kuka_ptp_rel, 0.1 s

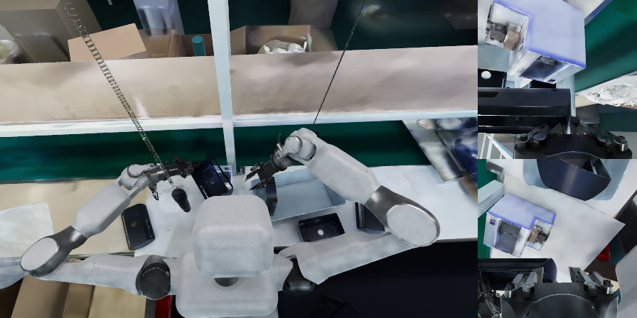R joints -77 -40 60 113 -105 4 66, 326 -82 302, -7 59 -81, -93 -34 -16, 39. L joints 127 9 -93 -116 98 -15 -29, 476 116 233, 44 -80 -40, 87 49 -2, 5. Camera -91 -48 1183, 52 0 -85, -4 -100 -2

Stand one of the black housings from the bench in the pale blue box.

R: PTP_REL {A1 -1.24, A2 -3.18, A3 2.10, A4 -0.28, A5 2.52, A6 1.10, A7 -0.94}
R: GRIP(39.6)
L: PTP_REL {A1 0.02, A2 1.36, A3 -0.11, A4 0.94, A5 -0.01, A6 0.89, A7 -1.37}
L: GRIP(0.0)
